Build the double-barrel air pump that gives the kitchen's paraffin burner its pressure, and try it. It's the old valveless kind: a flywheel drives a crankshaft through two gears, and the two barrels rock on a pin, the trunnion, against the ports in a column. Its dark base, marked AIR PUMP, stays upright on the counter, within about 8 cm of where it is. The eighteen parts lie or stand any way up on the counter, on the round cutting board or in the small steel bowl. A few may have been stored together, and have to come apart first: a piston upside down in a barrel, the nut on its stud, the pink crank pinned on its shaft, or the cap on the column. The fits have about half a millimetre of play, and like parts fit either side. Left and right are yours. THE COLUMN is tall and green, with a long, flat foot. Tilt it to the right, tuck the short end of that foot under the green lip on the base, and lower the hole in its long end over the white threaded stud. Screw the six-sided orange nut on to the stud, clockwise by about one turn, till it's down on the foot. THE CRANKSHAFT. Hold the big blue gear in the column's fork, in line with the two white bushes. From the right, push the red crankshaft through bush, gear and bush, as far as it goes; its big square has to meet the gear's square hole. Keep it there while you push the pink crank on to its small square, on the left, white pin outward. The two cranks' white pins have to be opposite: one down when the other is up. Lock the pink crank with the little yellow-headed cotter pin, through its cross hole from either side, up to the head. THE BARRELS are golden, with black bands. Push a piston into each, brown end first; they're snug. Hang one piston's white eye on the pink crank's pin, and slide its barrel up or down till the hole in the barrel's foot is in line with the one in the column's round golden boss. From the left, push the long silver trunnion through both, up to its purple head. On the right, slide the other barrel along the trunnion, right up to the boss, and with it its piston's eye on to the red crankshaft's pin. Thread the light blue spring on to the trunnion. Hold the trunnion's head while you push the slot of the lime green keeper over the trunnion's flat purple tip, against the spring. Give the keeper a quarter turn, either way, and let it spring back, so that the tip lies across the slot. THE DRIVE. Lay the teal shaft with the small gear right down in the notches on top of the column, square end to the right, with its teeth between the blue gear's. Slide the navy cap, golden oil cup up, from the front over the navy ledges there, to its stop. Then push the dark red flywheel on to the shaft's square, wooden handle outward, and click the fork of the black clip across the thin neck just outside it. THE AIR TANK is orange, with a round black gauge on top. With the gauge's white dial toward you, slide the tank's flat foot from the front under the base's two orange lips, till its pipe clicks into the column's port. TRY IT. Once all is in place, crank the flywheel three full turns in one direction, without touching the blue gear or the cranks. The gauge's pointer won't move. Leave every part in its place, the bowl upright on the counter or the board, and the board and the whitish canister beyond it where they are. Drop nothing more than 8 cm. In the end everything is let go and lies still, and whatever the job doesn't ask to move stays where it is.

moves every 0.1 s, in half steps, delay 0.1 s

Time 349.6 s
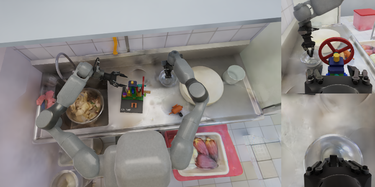C571 R560802394498600499493501600020e587695312 L479738354586550499498502400068e377705275

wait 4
R495494495497502506490
R491486493497504512490
R478468485497512526490
R469454476494516536490
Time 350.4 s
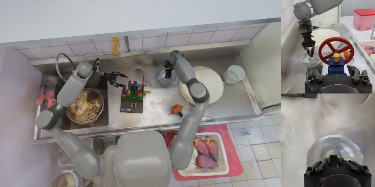C571 R558800393492600497495502600020e590694311 L479738354586550499498502400068e377705275

R461440469493520545490
R454434466492520553490
R452430460491520557490
R456432461491518557490e566510451
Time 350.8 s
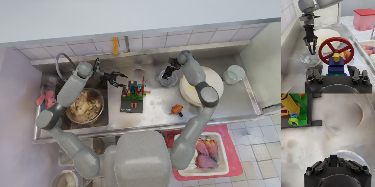C571 R548786386454589495508509599020e603695303 L479738354586550499498502400068e377705275

R455434458489516557490e560514451
R459434459490516553490
R455430458492514553490
R455428456491514555490
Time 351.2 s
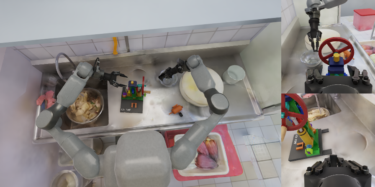C571 R539773379426568496512519597020e613698295 L479738354586550499498502400068e377705275

R455428456490512553490
R453428454488512551490
R447426451486510549490
R446426449484508548490
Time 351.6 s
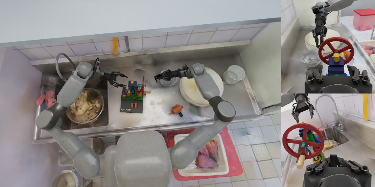C571 R527754370405531500511532594020e621704285 L479738354586550499498502400068e377705275

R446424449482508546490
R446424449483506542490
R447440457486504533490
R447456468487502525490
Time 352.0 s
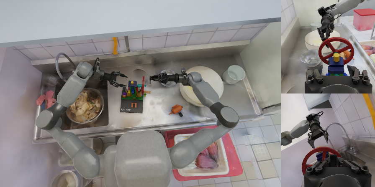C571 R516740362400503504505545589020e625707279 L479738354586550499498502400068e377705275

R456480479492500513490
R463496488
R476500495
R486498496
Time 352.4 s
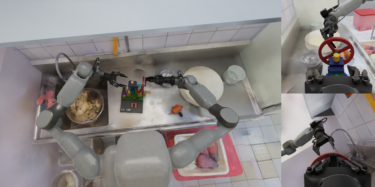C571 R510737359400498504502548588020e626708279 L479738354586550499498502400068e377705275

R496498500
R498496500
R498496500
R498496500
hold
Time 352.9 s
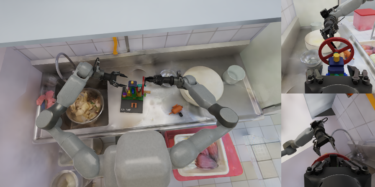C571 R510737359400497504502548588020e625708279 L479738354586550499498502400068e377705275

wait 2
R498502500500498498490
R500504500500496496490
R500508498
R500510496
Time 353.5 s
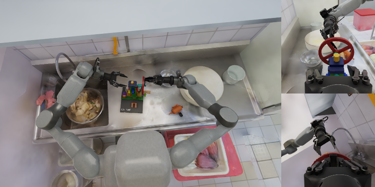C571 R509737359400498502501548588020e625708280 L479738354586550499498502400068e377705275

R501514494
R501518492
R501518492
R501514494
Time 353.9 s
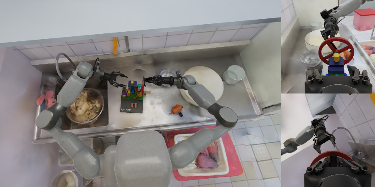C571 R509739358400498502501547588020e625709280 L479738354586550499498502400068e377705275

R500508496
R500506498
R500504498
R502504498
R502504498
R500504498
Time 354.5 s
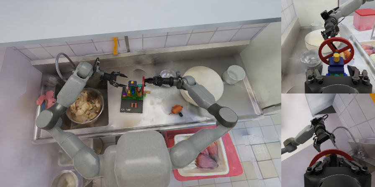C571 R509740357400499502501548588020e625709279 L479738354586550499498502400068e377705275

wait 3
R500504498
R500508496498500502490
R501510494
R501510494
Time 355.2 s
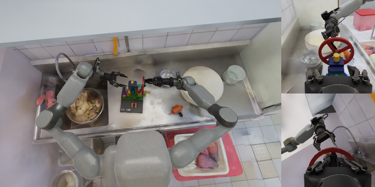C571 R509741357400498502501548588020e625709279 L479738354586550499498502400068e377705275

R501512494
R499516492
R499516492
R500508496
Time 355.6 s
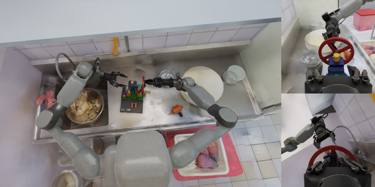C571 R509743356400498502501548587020e625709279 L479738354586550499498502400068e377705275

hold
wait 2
R500502500500500500514
R500502500500500500514
R500502500500500500512
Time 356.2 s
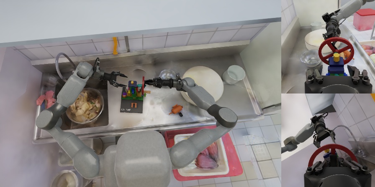C571 R509744355400498502501549587028e625710279 L479738354586550499498502400068e377705275

R500498500500500500505
hold
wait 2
R514498500
R528498501
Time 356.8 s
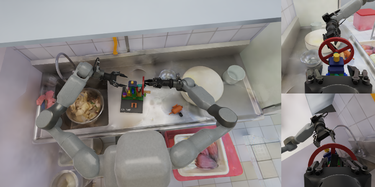C571 R510743355400498501500549587032e626709278 L479738354586550499498502400068e377705275

R552506502500502498500
R568510500
R581540481498508486500
R583568465497514475500
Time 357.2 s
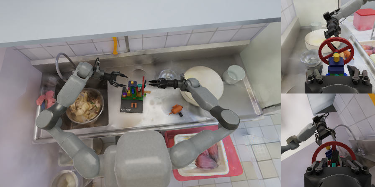C571 R519745354400500502502549587032e628708274 L479738354586550499498502400068e377705275

R589574448495518473500
R591572444495518473500
R596568441497520473500
R596564441499522474500
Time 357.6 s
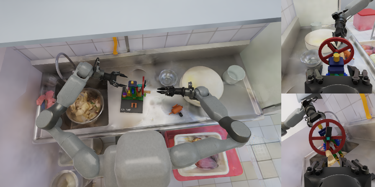C571 R538762343403522514523548585032e636704253 L479738354586550499498502400068e377705275

R598560439501524472500
R598558437501526472500
R596554435501528472500
R594556435502530470500
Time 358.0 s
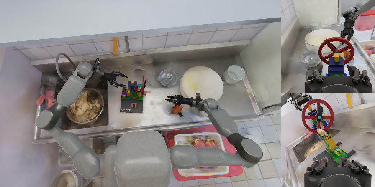C571 R556775331414541530547539579032e638698230 L479738354586550499498502400068e377705275

R590560438500530468500
R586564440500530468500
R581570443498528468500
R577576445496526465500
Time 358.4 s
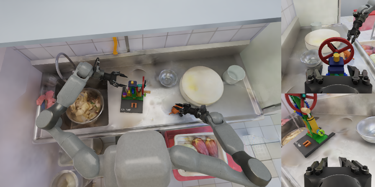C571 R574788321434559547570525567032e635692211 L479738354586550499498502400068e377705275

R571582448492524465500
R563588447492522465500
R552584454492516469500
R539576456491512473500
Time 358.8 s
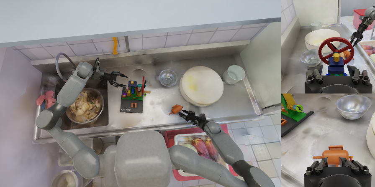C571 R588805312459575552583507555032e633688204 L479738354586550499498502400068e377705275

R526554471494506481500
R509536479495502489500
R503518492497502494500
R496506496
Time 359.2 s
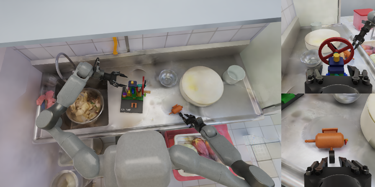C571 R593813308470580551586500551032e633688205 L479738354586550499498502400068e377705275

R496500498
hold
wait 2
R495508505
R493516509
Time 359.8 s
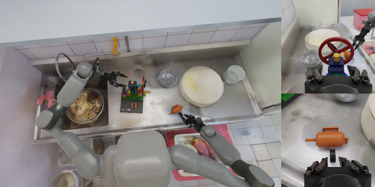C571 R592814308470580551586500551032e634688207 L479738354586550499498502400068e377705275

R488528517
R487534523498498498500
R485530520
R488524517
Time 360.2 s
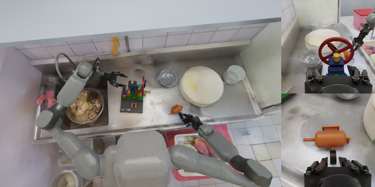C571 R590819312470581550585499552032e636691212 L479738354586550499498502400068e377705275

R495514509500500502468
R498506504500500500468
R502500502502500500478
R500500502502500500485
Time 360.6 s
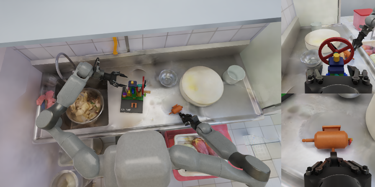C571 R589821312470581550585500552016e637692215 L479738354586550499498502400068e377705275

R500500502500500500485
R502500502500500500485
R502488502
R502478502
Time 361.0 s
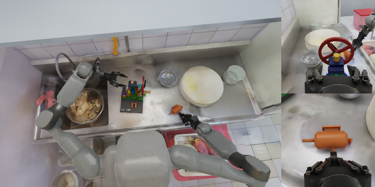C571 R589821312469581550585500552016e636692214 L479738354586550499498502400068e377705275

R500456504
R498442504
R499446508
R501458508
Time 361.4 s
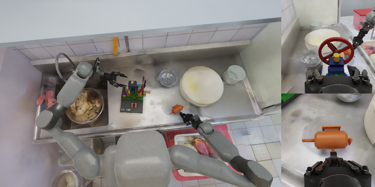C571 R589814312469581550585500552016e635690209 L479738354586550499498502400068e377705275

R498478504
R496488504
R496494504
R498496504
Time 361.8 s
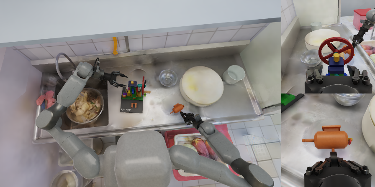C571 R590810312470581550585500552016e634689206 L479738354586550499498502400068e377705275

R498496504
R498496504
R498496504
R498496502
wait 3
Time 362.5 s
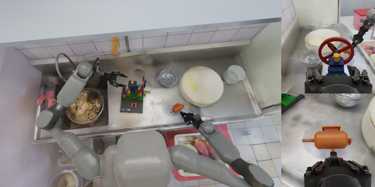C571 R589810313469581550585500552016e634689206 L479738354586550499498502400068e377705275

hold
R490498501502494496490
R481496504505488495490
R457492505509470489490
R441490505512456483490
R423488501519446478490
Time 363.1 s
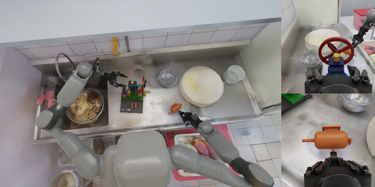C571 R584808314467580550576491564016e634689208 L479738354586550499498502400068e377705275

R420488499523440475490
R416490492527440473490
R418490492531442475490
R417488490535442478490
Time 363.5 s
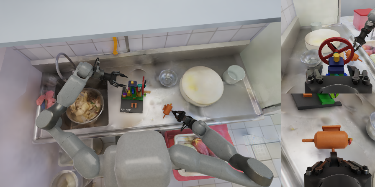C571 R569805315462577551541465584016e636689213 L479738354586550499498502400068e377705275

R421488489537444478490
R419484488538446482490
R417480490538446484490
R418478492540446487490
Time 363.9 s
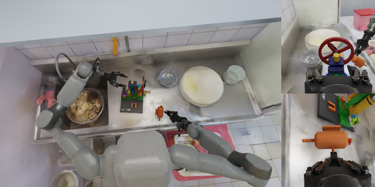C571 R552800314450567555494435575016e637690220 L479738354586550499498502400068e377705275

R420474497542448489490
R422474497544448489490
R426476497546450489490
R426476497546450489490
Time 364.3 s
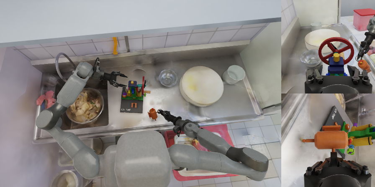C571 R536793314435554553465416542016e638693227 L479738354586550499498502400068e377705275

R428478497546448489490
R429478502548446490490
R431476506550448490490
R431480504552448488490
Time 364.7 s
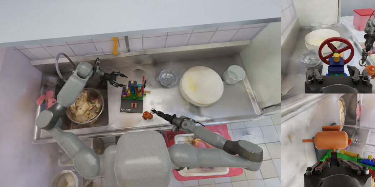C571 R522788313421544542450414496016e638698237 L479738354586550499498502400068e377705275

R431482504552448488490
R431486506554448488490
R431488508554446488490
R431494508554448486490
